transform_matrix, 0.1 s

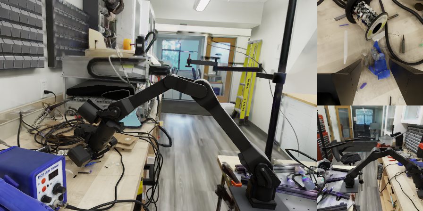R 554 -110 19, 50 -21 -84, -36 -93 2, 49. Camera 285 562 381, 4 -98 -21, -100 -6 6
matrix: 0.786 -0.363 0.501 0.554 -0.296 -0.932 -0.211 -0.110 0.543 0.018 -0.839 0.019; gripper: 0.049

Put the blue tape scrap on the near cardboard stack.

matrix: 0.787 -0.359 0.501 0.554 -0.293 -0.933 -0.208 -0.110 0.543 0.017 -0.840 0.013; gripper: 0.010
